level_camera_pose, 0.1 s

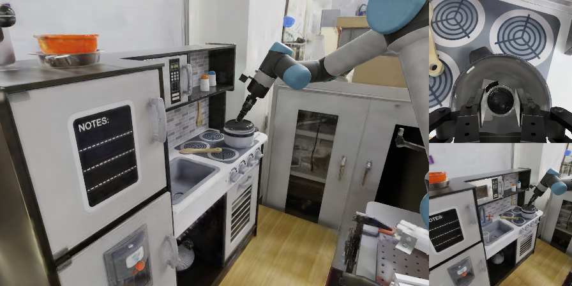R 105 330 1061, -46 88 12, 24 -1 97, 29. Camera 440, 0 39 92, 100 0 0
R526582515454588512524499597029

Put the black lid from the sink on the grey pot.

R526585515455588511524500597046
